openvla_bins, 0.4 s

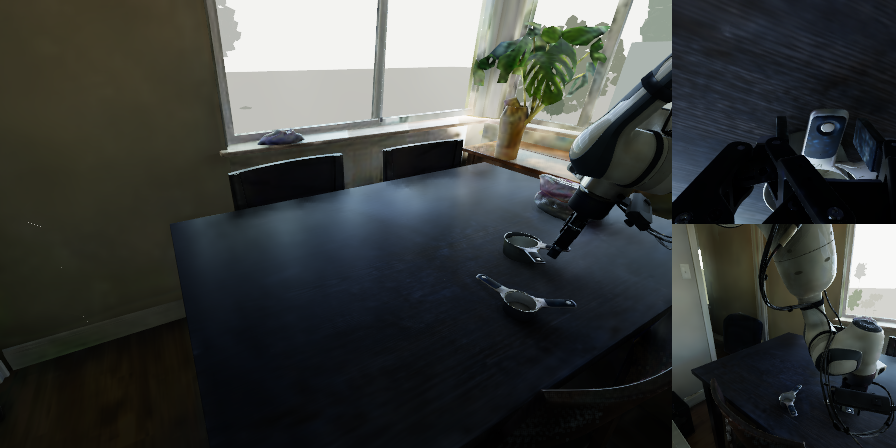R 538 61 816, -19 79 58, -66 34 -67, 53. Camera 475, 0 -89 -46

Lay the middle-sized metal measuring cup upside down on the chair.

128 128 128 128 128 128 142
